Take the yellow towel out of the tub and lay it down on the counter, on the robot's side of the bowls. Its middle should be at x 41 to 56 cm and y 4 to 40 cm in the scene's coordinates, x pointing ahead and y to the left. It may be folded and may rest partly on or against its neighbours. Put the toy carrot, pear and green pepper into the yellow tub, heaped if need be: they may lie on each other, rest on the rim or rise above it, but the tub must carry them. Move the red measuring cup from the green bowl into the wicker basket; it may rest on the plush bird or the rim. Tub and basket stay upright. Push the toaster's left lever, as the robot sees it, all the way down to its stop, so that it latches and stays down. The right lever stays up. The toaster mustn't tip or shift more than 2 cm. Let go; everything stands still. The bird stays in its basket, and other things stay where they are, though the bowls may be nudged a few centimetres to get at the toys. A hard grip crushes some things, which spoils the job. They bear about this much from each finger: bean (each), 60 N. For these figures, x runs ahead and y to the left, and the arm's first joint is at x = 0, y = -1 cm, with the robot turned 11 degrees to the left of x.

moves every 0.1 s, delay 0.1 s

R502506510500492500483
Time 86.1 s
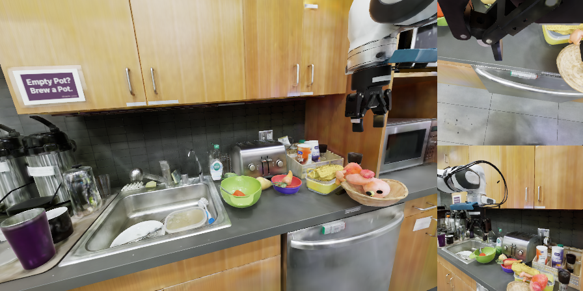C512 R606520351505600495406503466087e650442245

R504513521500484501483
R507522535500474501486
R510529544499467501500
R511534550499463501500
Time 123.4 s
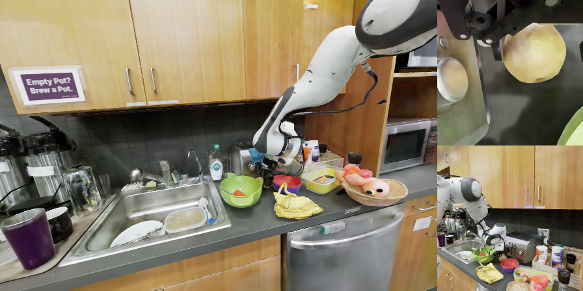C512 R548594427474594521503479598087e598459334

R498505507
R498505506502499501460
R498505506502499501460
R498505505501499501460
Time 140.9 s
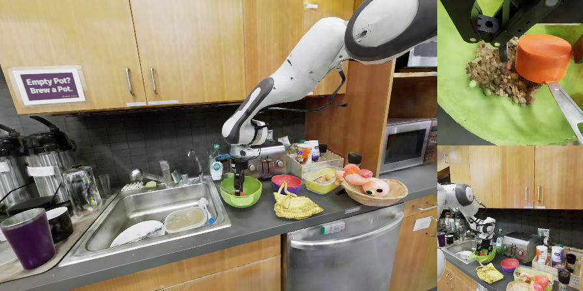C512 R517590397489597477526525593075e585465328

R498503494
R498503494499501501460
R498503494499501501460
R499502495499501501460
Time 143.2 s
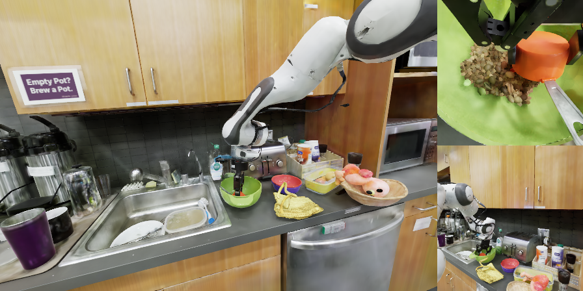C512 R516588395487596477527526593059e587463327

R520433515505498497490
R530428515510497494490
R551436508513496492490
R569445498514496491490
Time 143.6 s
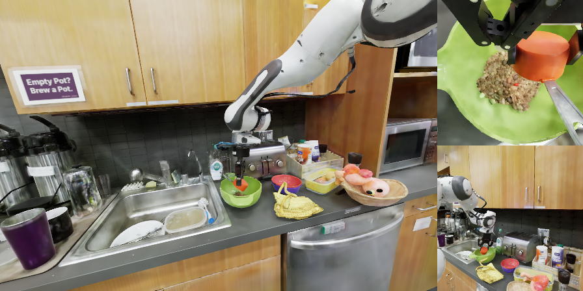C512 R524570400492599485525516595059e594453322

R584462490510497493490
R591475486508498496490
R595484484505498498490
R595487484504496500490
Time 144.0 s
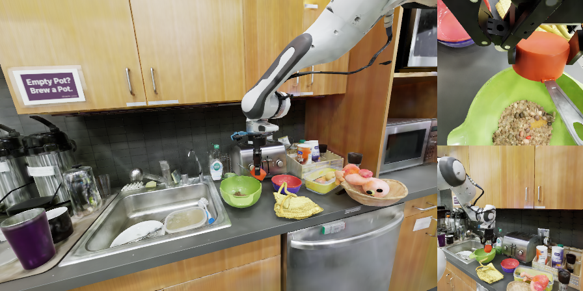C512 R549564397498600491526509596059e606443313

R594487485504495501490
R593485486504495501490
R592484487505495501490
R590484488505494502490
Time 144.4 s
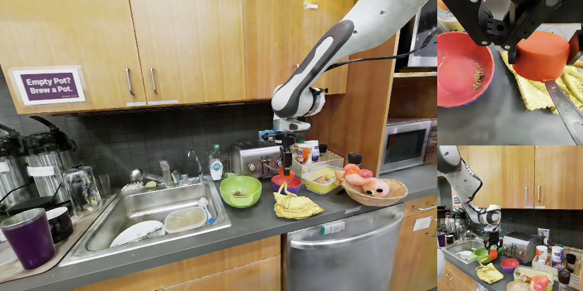C512 R574564393500600492525508597059e619436307

R589486489505494502490
R589488490505494502490
R589492493505495502490
R588495494505495501490
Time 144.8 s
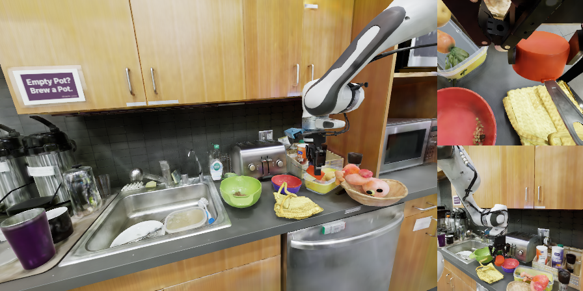C512 R601564388500600494522506597059e632433299

R586498496505495501490
R585500498505495501490
R576500501505495501490
R569500503505496501490
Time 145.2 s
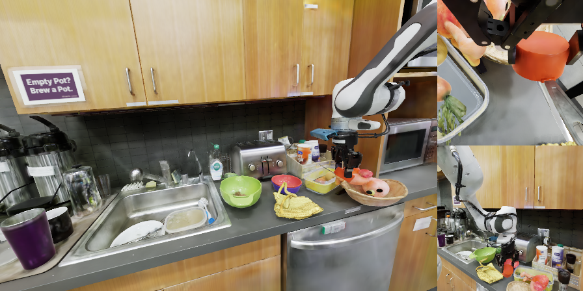C512 R628568384500600496520504598059e641432293

R553497505504496500490
R542495507504496500490
R528493509503496499490
R519491511503497499490
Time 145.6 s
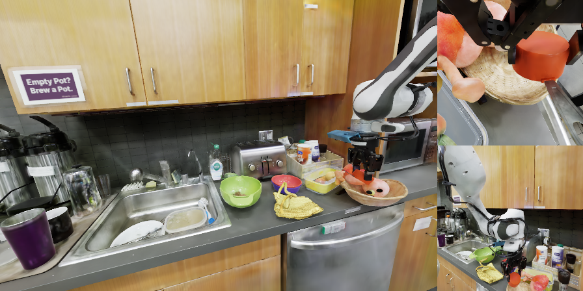C512 R637570383499600497519503598059e644432291

R514490512503497499490
R513489512503497499490
R512489512503497499490
R512489512503498499490
